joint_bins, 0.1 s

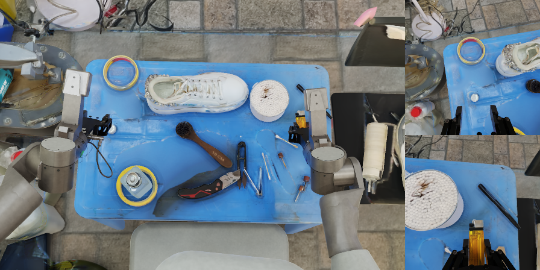R joints -7 10 -8 -87 9 42 -4, 430 -226 56, 58 4 -82, 6 -100 0, 23. L joints -9 59 41 -113 -79 35 38, 415 260 186, 57 -10 -82, -17 -98 0, 44. Camera 104 20 1281, 24 0 -97, 0 -100 0

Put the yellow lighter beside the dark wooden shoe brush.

122 130 120 122 125 127 131 0 128 128 128 128 128 128 128 161
